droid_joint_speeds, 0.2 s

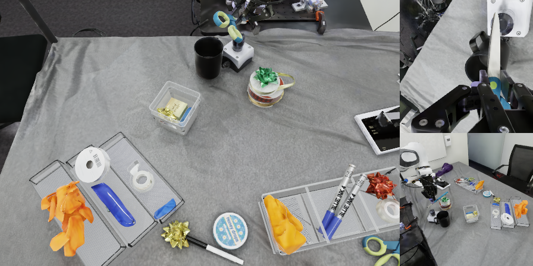R joints -25 -9 6 -155 -41 139 64, 350 -196 194, -13 -42 -90, 74 56 -37, 21. Camera 908 -279 634, -46 -2 -89, 0 100 -2

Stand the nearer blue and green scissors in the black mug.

[-0.27, 0.12, -0.11, 0.25, -0.02, -0.12, 1.19, 1.00]
